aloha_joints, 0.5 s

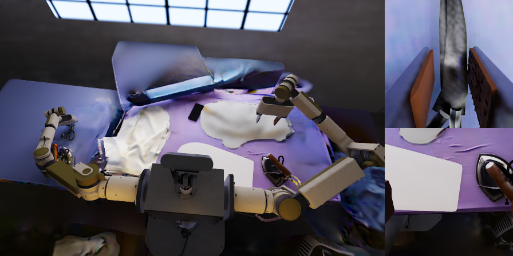R joints 28 39 -101 -67 -108 -124, 425 -381 406, -2 1 -100, -4 -100 -1, 84. L joints 26 27 -40 -102 46 5, 524 901 -2, 32 13 -94, 37 -93 0, 23. Camera -168 -22 1323, 49 2 -87, 8 -100 2
[0.447, 0.468, -0.698, -1.785, 0.809, 0.082, 0.28, 0.485, 0.674, -1.768, -1.164, -1.883, -2.170, 1.00]

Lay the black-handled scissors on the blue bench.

[0.456, 0.478, -0.685, -1.794, 0.801, 0.094, 0.00, 0.485, 0.674, -1.768, -1.164, -1.883, -2.170, 1.00]
